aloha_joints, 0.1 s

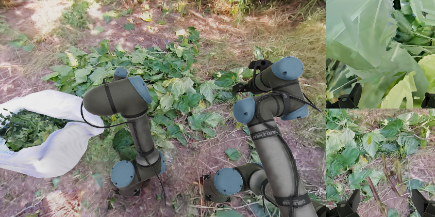R joints -74 -55 -110 -81 82 15, 370 -320 391, 46 -3 -89, -1 -100 3, 88. L joints -65 -113 -111 -42 115 -80, 521 475 25, -12 44 -89, 96 26 0, 88. Camera -184 48 1015, 57 3 -82, 6 -100 1
[-1.135, -1.975, -1.931, -0.737, 2.009, -1.391, 1.00, -1.288, -0.954, -1.916, -1.411, 1.433, 0.253, 1.00]

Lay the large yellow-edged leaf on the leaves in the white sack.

[-1.131, -1.980, -1.936, -0.728, 2.009, -1.387, 1.00, -1.288, -0.954, -1.916, -1.411, 1.433, 0.253, 1.00]
